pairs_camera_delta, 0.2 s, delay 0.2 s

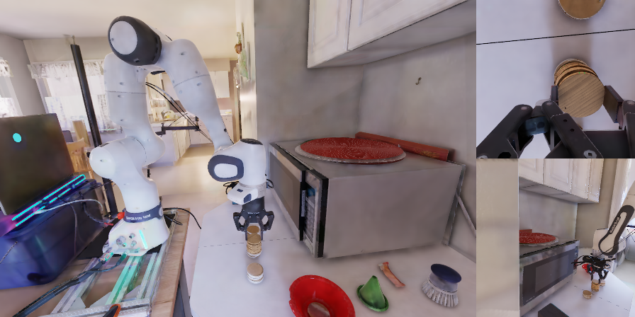R 56 275 677, 5 96 28, 100 -4 -2, 50. Camera 523, -5 -96 -28

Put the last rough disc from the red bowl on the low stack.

position x=-1 y=+0 z=+0 rotation rx=+0.3 ry=+0.1 rz=+0.4 grip=+38
